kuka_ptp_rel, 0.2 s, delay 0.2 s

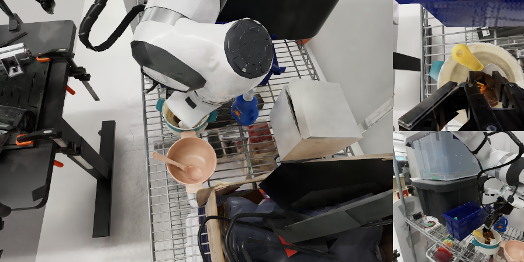R joints -10 64 -3 -61 23 105 68, 690 -52 88, -22 40 -89, 98 5 -22, 26. Camera 689 -403 611, 2 45 -89, 100 -6 0

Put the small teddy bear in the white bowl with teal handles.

PTP_REL {A1 0.15, A2 -0.43, A3 -0.08, A4 -0.66, A5 -0.05, A6 0.44, A7 0.08}
GRIP(0.0)
